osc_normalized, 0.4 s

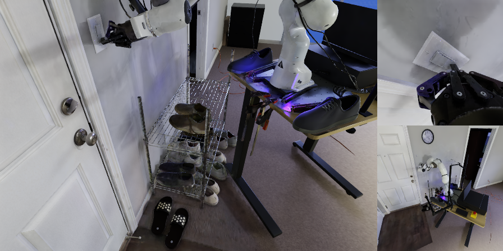R 813 -153 309, 81 -48 -32, -52 -36 -78, 2. Camera 827 752 570, -29 -73 -62, -93 37 0

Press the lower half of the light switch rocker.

[-0.244, 0.187, 0.061, -0.001, -0.001, 0.002, 0.01]
